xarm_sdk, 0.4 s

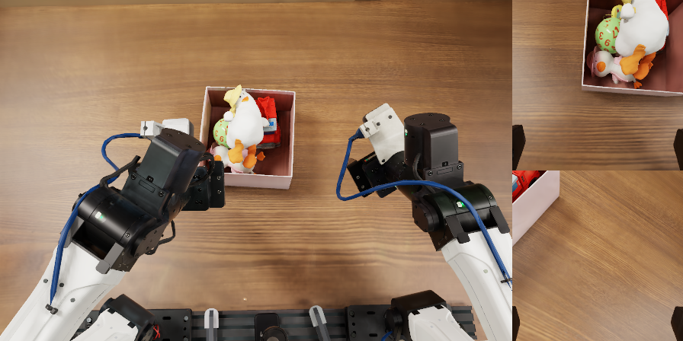R 293 -191 199, 63 13 -76, 46 -86 24, 94. L 242 129 237, 53 -13 -84, -5 -99 12, 94. Camera 32 26 896, 31 -1 -95, -2 -100 0
right.set_servo_cartesian([292.8, -191.2, 198.7, 162.9, -36.9, 38.9])
right.set_gripper_position(843)
left.set_servo_cartesian([241.6, 129.4, 237.5, 171.9, -32.1, 1.5])
left.set_gripper_position(847)

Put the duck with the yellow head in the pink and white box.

right.set_servo_cartesian([292.9, -191.2, 198.8, 162.8, -37.0, 38.9])
right.set_gripper_position(850)
left.set_servo_cartesian([238.5, 127.1, 233.7, 171.7, -31.2, 2.3])
left.set_gripper_position(850)
